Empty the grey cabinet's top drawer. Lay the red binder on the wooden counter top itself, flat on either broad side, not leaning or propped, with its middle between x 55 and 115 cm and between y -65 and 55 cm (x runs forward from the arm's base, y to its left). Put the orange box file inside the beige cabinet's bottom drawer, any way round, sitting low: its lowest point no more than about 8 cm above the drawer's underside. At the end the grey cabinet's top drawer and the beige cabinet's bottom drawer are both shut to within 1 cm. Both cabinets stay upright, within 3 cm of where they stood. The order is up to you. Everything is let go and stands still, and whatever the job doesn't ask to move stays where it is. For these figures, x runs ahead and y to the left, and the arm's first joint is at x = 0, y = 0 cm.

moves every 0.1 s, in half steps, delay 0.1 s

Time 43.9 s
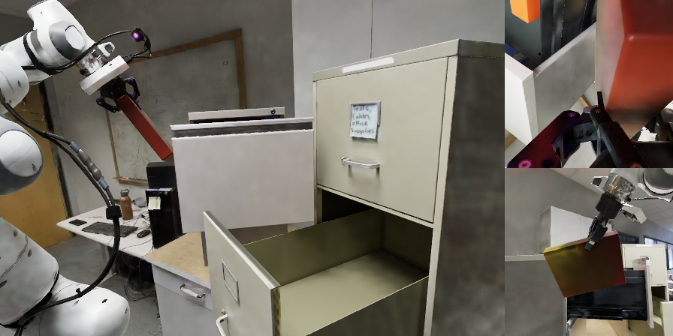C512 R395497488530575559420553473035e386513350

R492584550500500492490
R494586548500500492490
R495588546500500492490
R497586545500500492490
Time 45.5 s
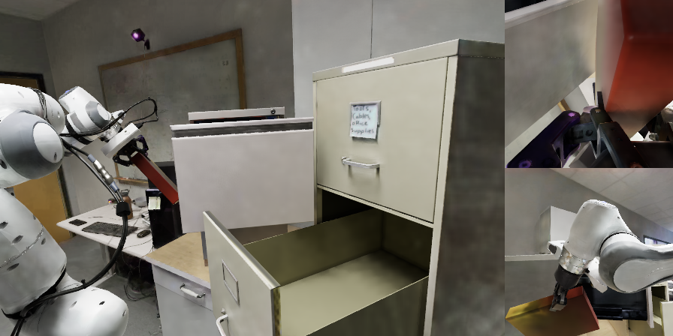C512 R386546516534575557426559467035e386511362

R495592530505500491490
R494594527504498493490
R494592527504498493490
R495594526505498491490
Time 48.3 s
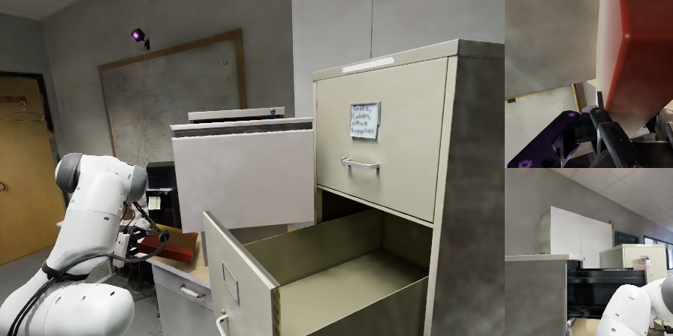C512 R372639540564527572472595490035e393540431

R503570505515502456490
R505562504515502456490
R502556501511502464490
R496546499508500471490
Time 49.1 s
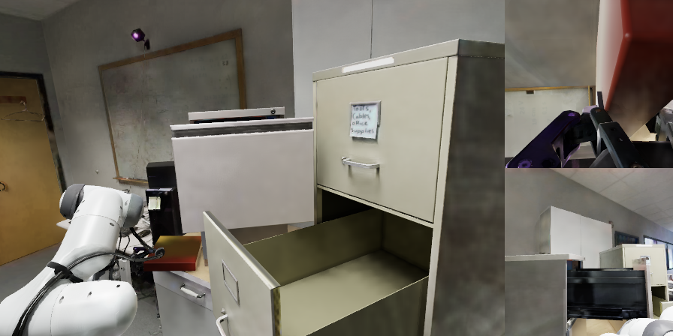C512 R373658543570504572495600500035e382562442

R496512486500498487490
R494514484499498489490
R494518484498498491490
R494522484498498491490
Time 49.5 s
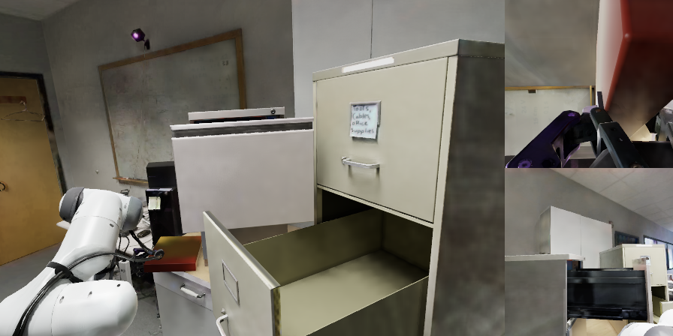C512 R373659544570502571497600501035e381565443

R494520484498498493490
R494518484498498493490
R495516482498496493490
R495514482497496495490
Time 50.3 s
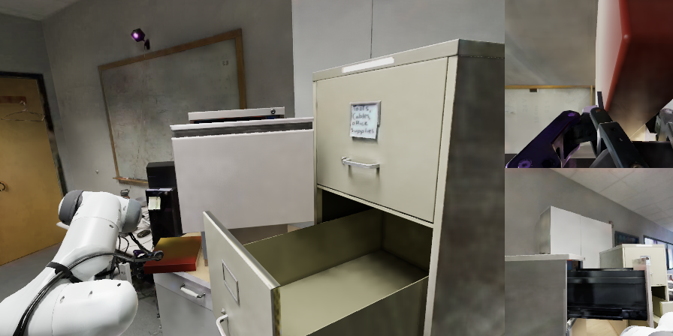C512 R373661543570500572499600501035e379567443

R498506485
R501502488
R502498492
R504498493
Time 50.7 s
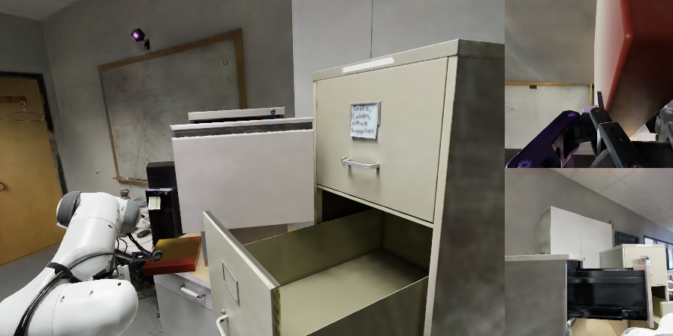C512 R372662542569499572500600501035e378567443

R504498495
R504496495
R504496495
R504496495
R505496497
R503496497
R502496499
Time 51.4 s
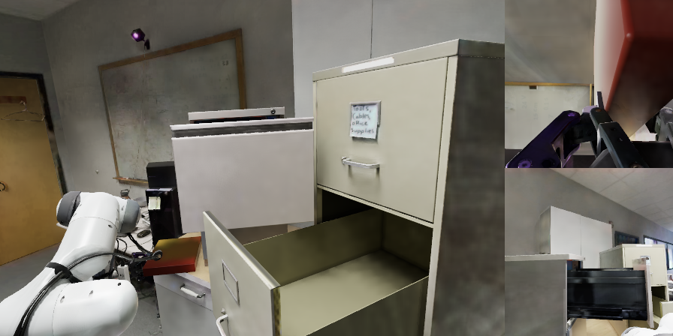C512 R372662541569500572500600500035e378567443

hold
hold
hold
R501498504
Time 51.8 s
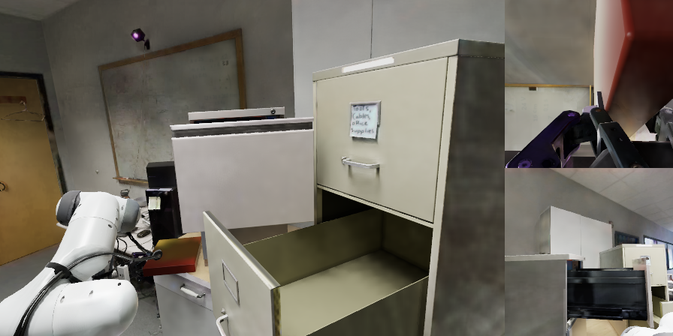C512 R373662541570500572500600500035e378566443

R499498504
R499498504
R499498504
R499498504
R499498504498498499537
R499498504498498499537
R499498504498498499537
R499504502498498499529
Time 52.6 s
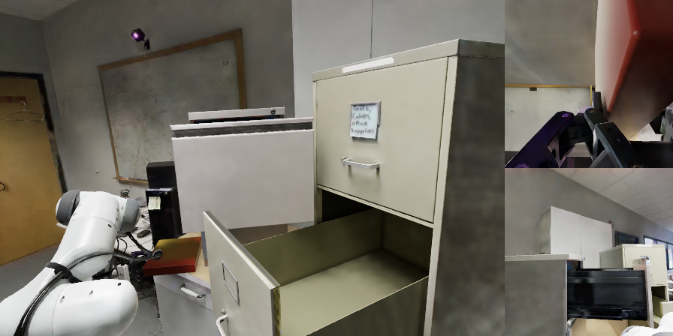C512 R373661541570500572500600501046e378566443

R500508500498498499521
R500512500498498499513
R500512500498498499505
R499510502
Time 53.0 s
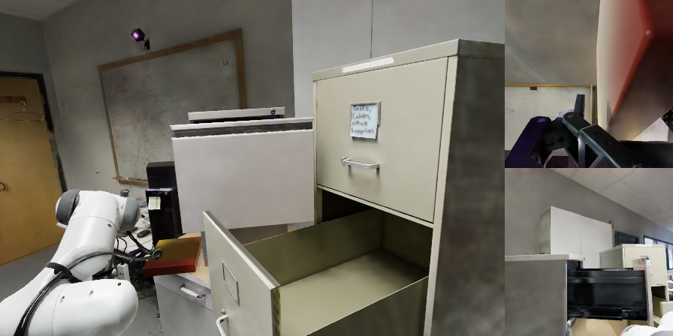C512 R373661541569500572500600500072e378565443

R501506502
R499504504
R499502504
R497502503
R497502503
R497502503
R472502490
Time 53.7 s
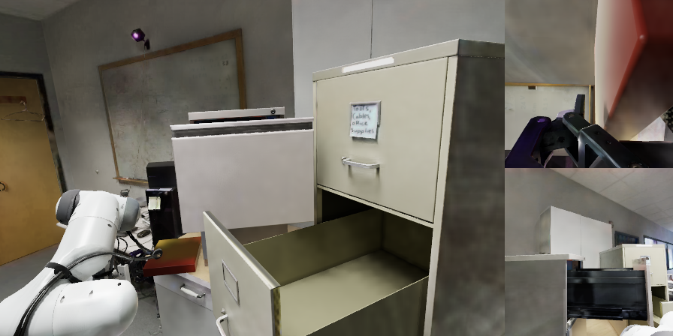C512 R373661541569500572500600499072e378565443

R445502473
R431502465
R422488454499502504500
R427470445500506506500
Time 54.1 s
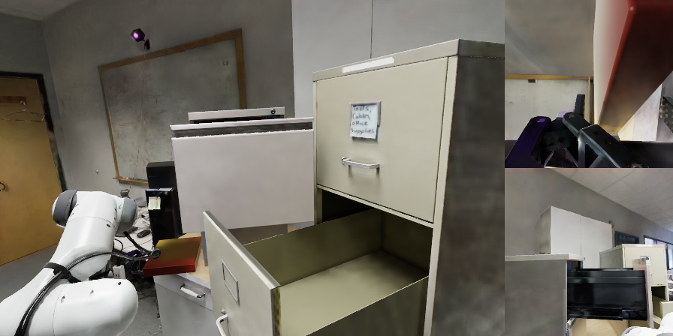C512 R366662540567501575500600499072e376565442

R442464450500508508500
R470420452497508518500
R498380451493506525500
R531348451490504533500
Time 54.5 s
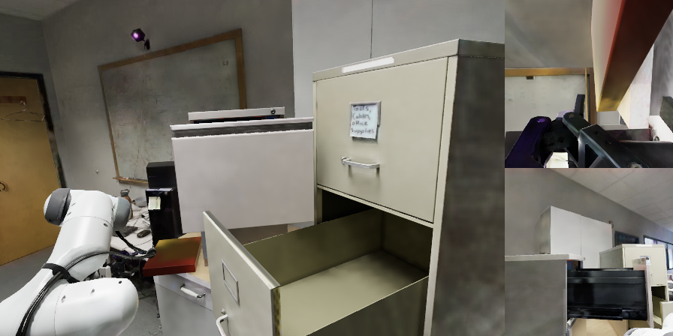C512 R356658534567506574494600498072e374561439

R555332447489502536500
R556372452492500527500
R572380446493500525500
R578388442490498526500
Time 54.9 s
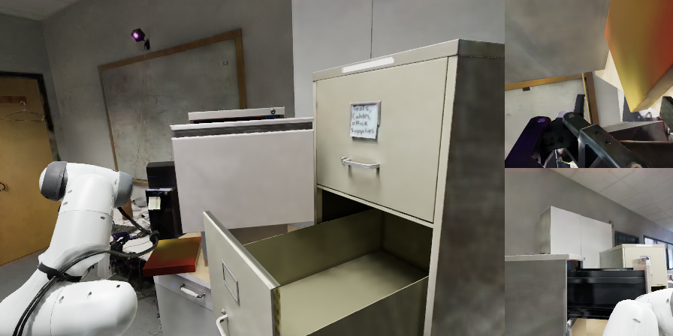C512 R359637532565519573478597495072e383540429

R587380438492500529500
R597364439493500531500
R577390445496502520500
R577388443496502520500
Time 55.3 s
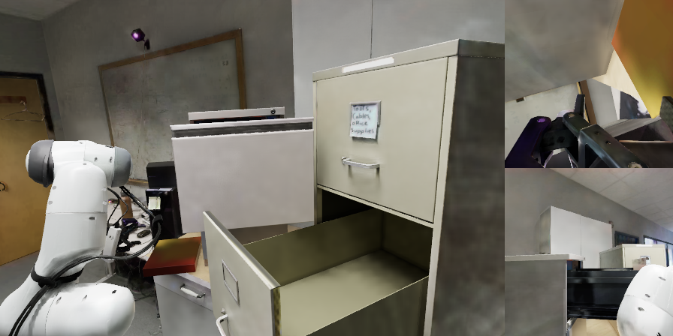C512 R370622529560532573464593490072e391524413

R576390441494502521500
R580378442492504527500
R590358443494506527500
R568386451499506518500
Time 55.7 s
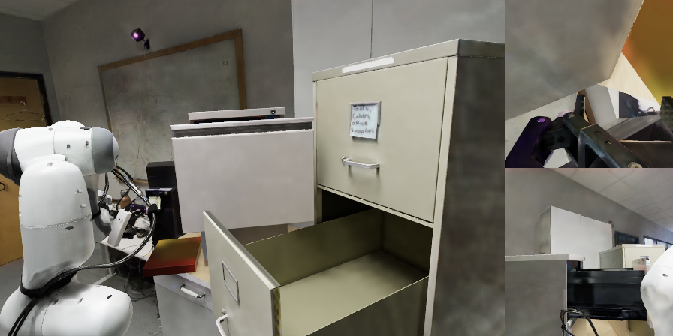C512 R380608524556542572452587486072e392514393

R560384451501506519500
R555388447498508522500
R559374449496508528500
R565356450496510528500e480504369
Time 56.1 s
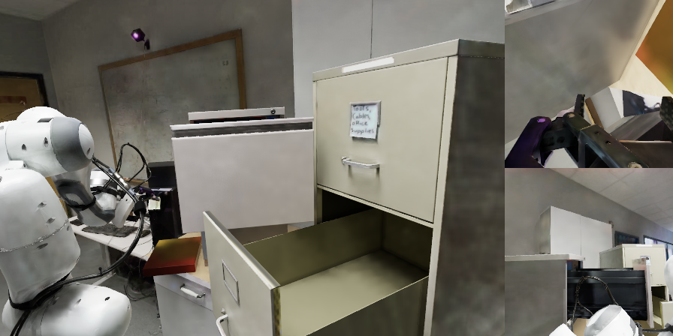C512 R389590520552549570443581485072e391511374

R563348448498508529500e487508375
R558350444498508529500
R556356444497508530500
R552360444497506530500
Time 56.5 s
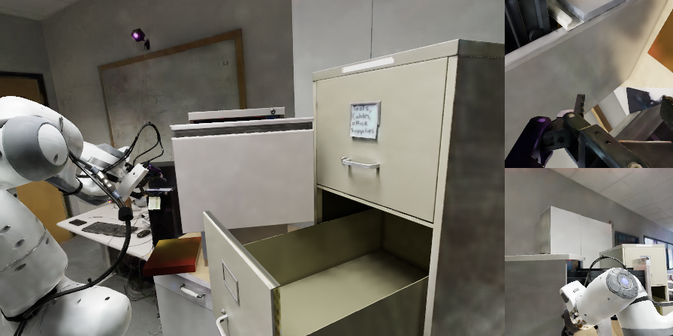C512 R399568514547557567431572487072e390511358

R549364448497506532500
R549366446493506531500
R549370446492506533500
R547372445492504535500
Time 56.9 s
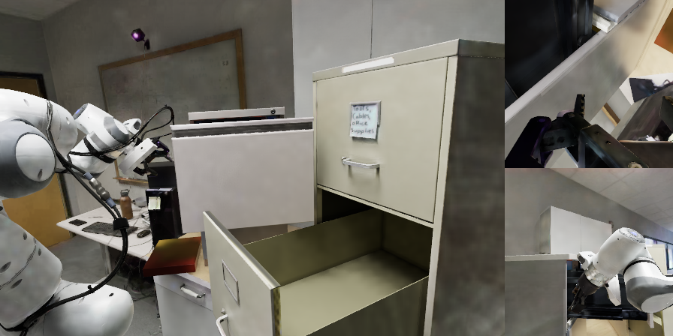C512 R409546507540563567421561489072e394513347

R550376444491504537500
R552378444491502537500
R559384442493500540500
R563390441493498540500
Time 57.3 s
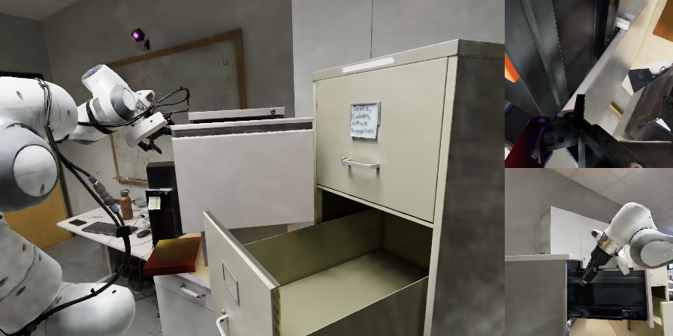C512 R420525499530569566412547491072e398514341

R561414447493498538500
R557434454492496535500
R548454464493496531500
R547470468493496529500
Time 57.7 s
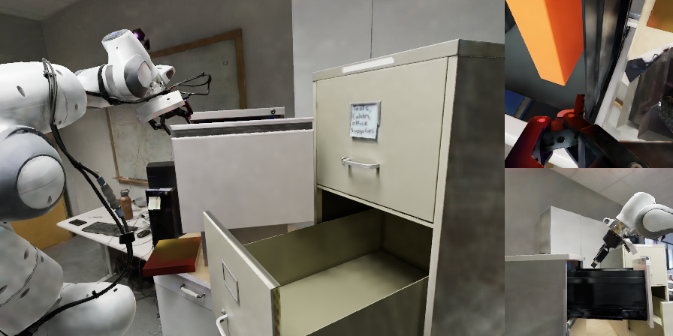C512 R433511491520572566406533493072e403515340

R551478469493494529500
R548484470493494529500
R553490470495494530500
R552494472496494528500
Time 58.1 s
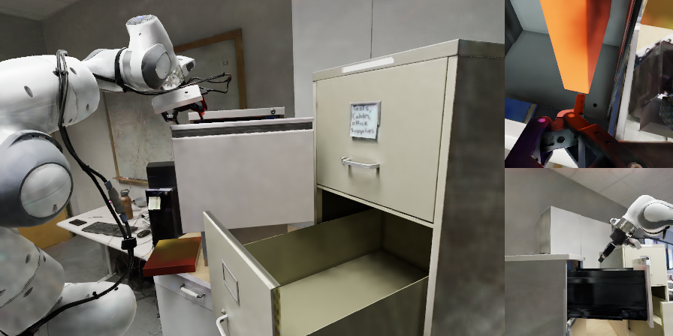C512 R445507485511574567403521493072e406516339

R547498474497494526500
R526498483496494522500
R516502488494494519500e507494519
R509504490495492517500e505494518
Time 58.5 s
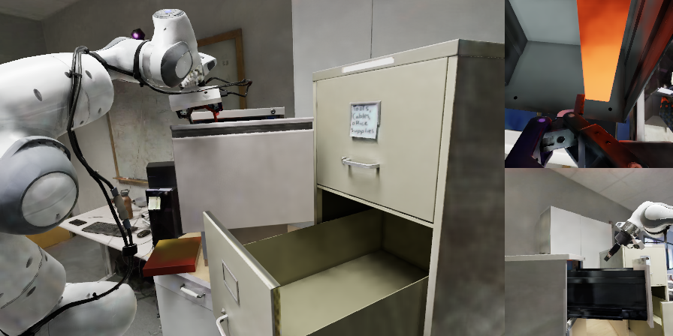C512 R455507480504573568401511493072e409516339

R509506492495492515500
R510508493494494513500
R507506496494494513500
R502504499495494511500
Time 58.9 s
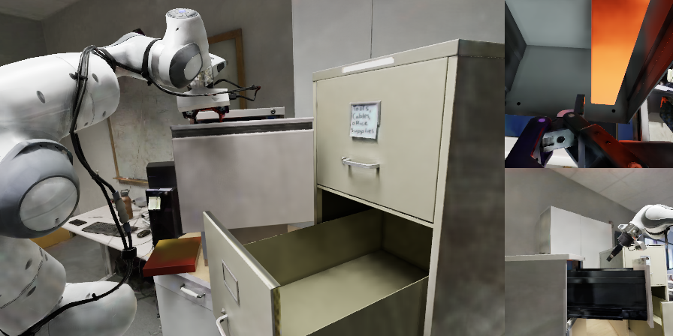C512 R460508478500573568401507492072e411516339

R500502500495494511500
R498502499495494511500
R498502499495494511500
R494502500495494509500
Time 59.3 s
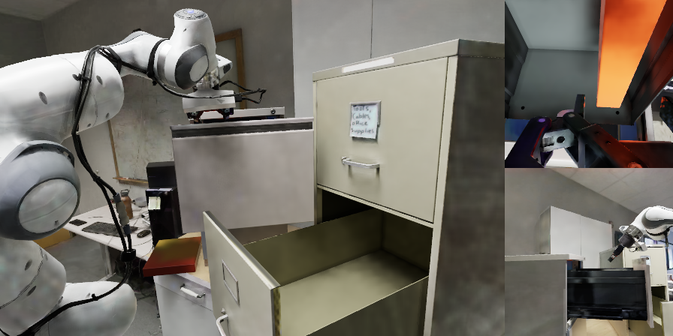C512 R463509477498573569400504492072e411516339

R489500503493494508500
R484498506494494507500
R479498506494494507500
R479498508494494507500
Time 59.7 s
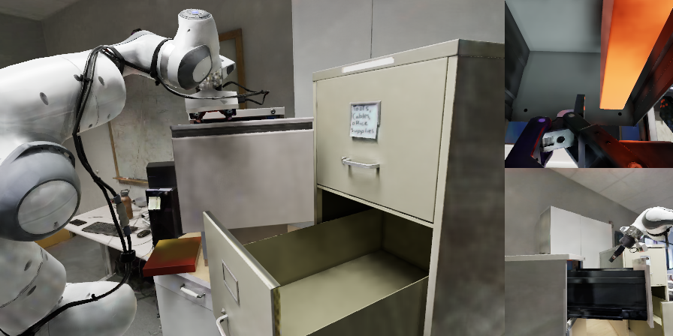C512 R464510476497573568400503493072e411516339

R479498508494494507500
R485496508496496505500
R491496508
R497498503
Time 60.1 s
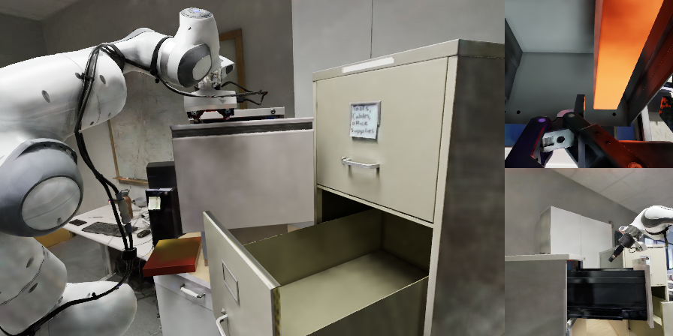C512 R462509477494574567400501490072e411516340

hold
hold
hold
hold
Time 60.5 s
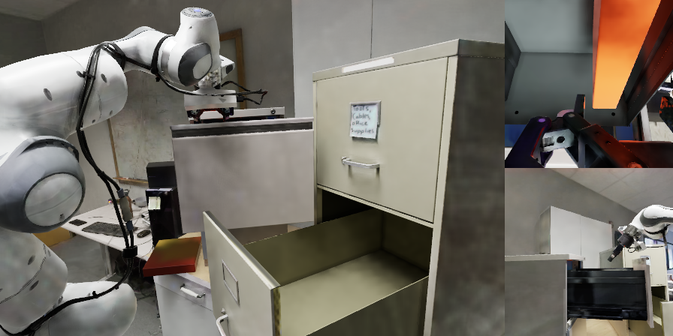C512 R462509477494574567400500490072e411515342

hold
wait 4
R502524499486498498500
R507548498470498497500
R511568505462500495500
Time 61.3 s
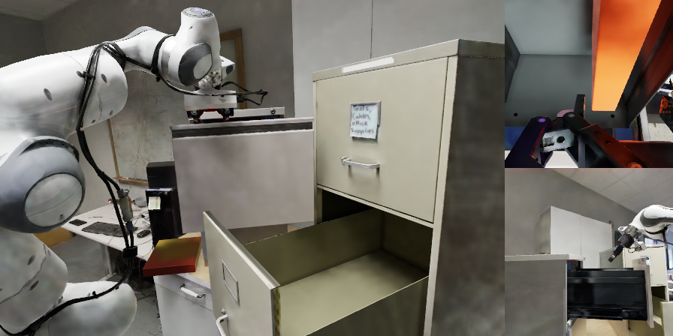C512 R461511476492576565401499489072e411515342

R520572516462502493500
R523558521471504492500
R523550521478504491500
R523540515482504491500
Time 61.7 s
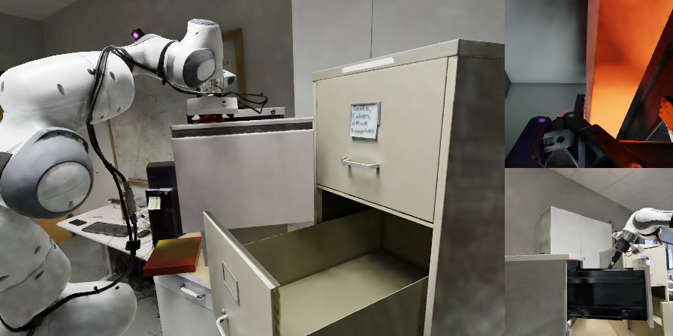C512 R461521478491585552401497488072e411513348

R522536511484504491500
R521526506488504492500
R519524506490504493500
R520522504490504493500
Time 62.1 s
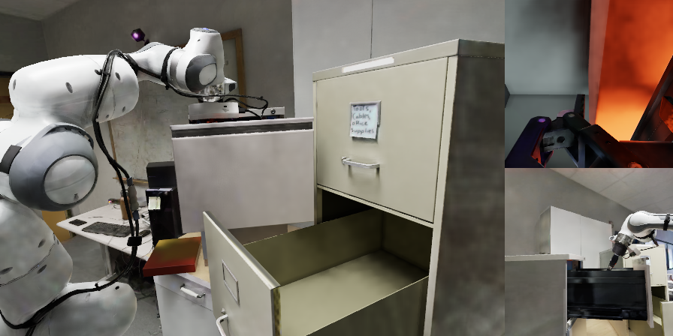C512 R461526480492588547401498488072e411512352

R520522504490502493500
R519522506490502493500
R519524506492502493500
R517522505492504493500
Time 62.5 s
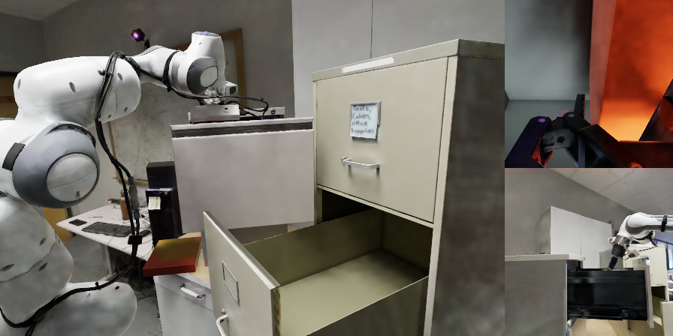C512 R462528480492589545401498488072e411512353

R518518503493504494500
R516512503493504494500
R515510500495504494500
R515508498495504494500
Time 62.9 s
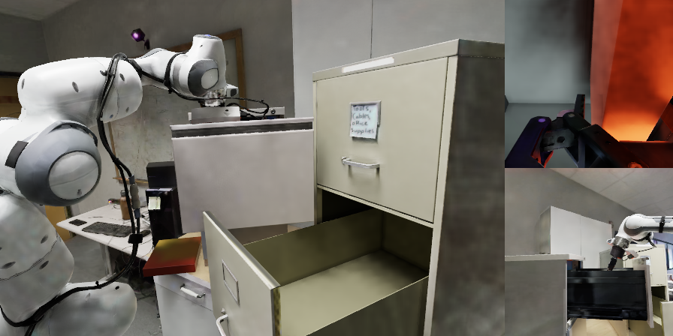C512 R462530481493590544401498488072e411512354

R515506498495504494500
R515506498495504494500
R513506500495502494500
R508504502
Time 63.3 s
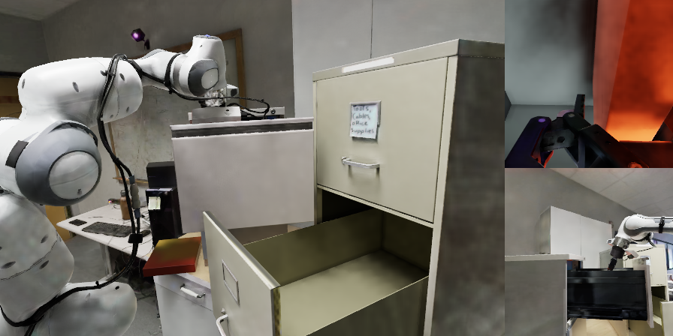C512 R463530481494590543401499489072e411512355

R503500503
hold
R499496502
R500496500
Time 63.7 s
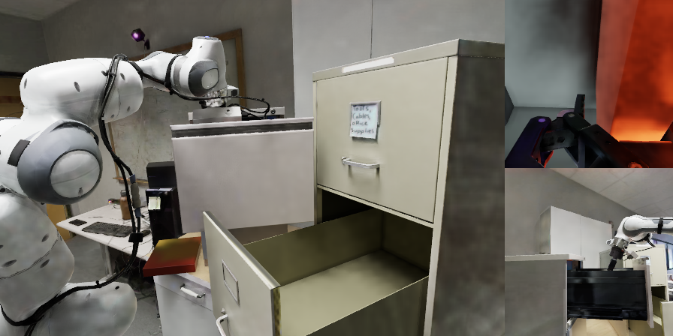C512 R464531481496591542401500489072e411512355

hold
hold
hold
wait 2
R500500500500502500460
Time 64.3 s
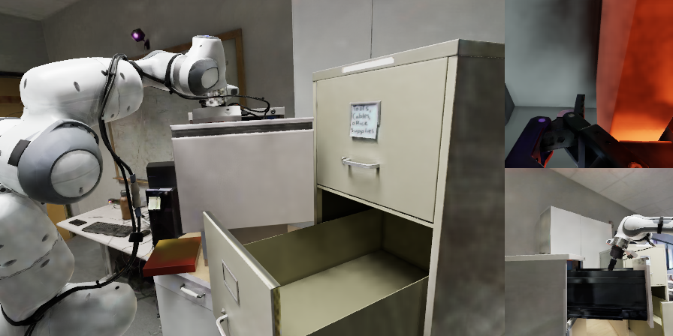C512 R464531481496591542401500489072e411512356

R500500500502500501460
R500500500502500501460
R500500500502500501460
R500500500502500501460
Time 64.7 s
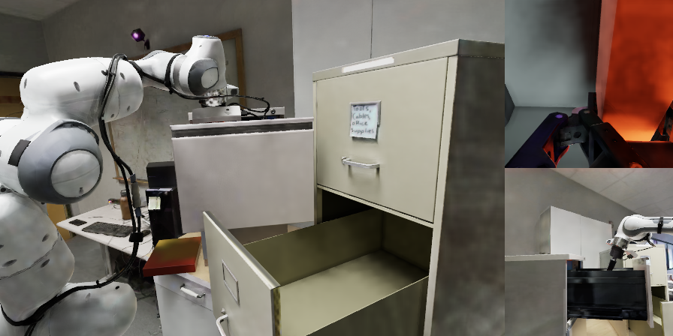C512 R464531481496591542401500490049e411512356

R500500500502500501460
R500500500502500501460
R500500500502500501460
hold
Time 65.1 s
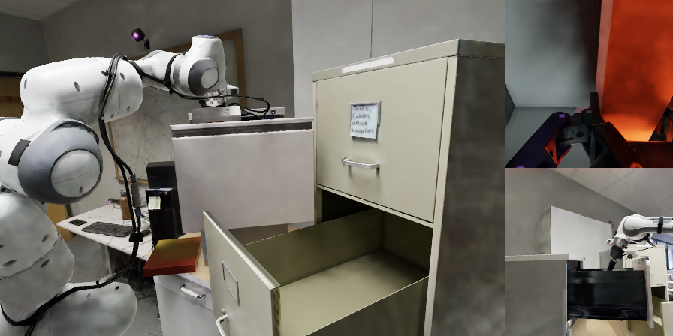C512 R464531481496591542401500490047e411512356

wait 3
R507480504501492498490
R516458509502484494490
R531452515501468490490
R541444523502456486490
R547438526503448484490
R550432529501444482490
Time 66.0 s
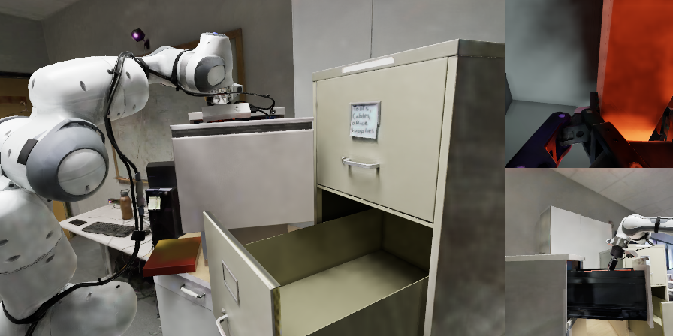C512 R469529480493591541403503476047e413512360

R546414520502444478490
R544398515505444476490
R527362508510450474490
R510334501517454472490
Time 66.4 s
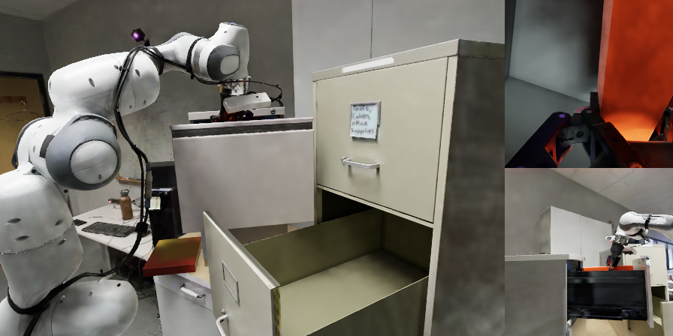C512 R477522480488591540413510453047e414511371

R487318494522464469490
R482360499517476472490
R471362493517482472490
R462364480521484471490
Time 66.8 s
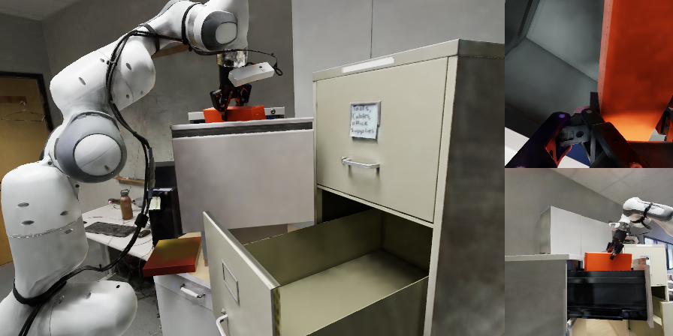C512 R477502478490588547422523441047e415512381

R458350467526482468490
R466340446534484464490
R472334425537486461490
R480372440529490471490
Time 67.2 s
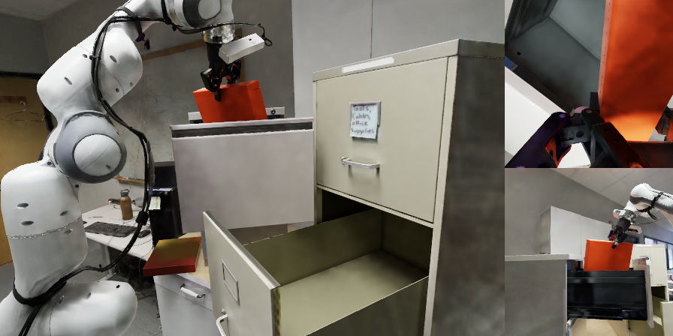C512 R473485474498583556430539440047e415512379

R498374435535492473490
R517374434538496471490
R535376425538502471490
R542382412536504475490
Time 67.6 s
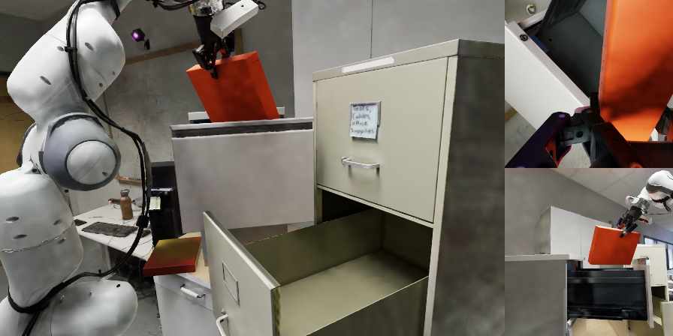C512 R474469462507574567436555446047e415511369

R536410421528506481490
R527432437521506485490
R518450459515504490490
R513462477511504491490
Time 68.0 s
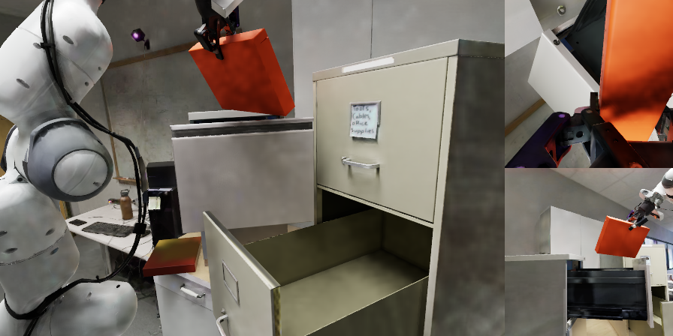C512 R480459449513566574437563455048e415512362

R510468488509502490490
R509470492509502490490
R508470494509502492490
R507468492509502492490e492498500
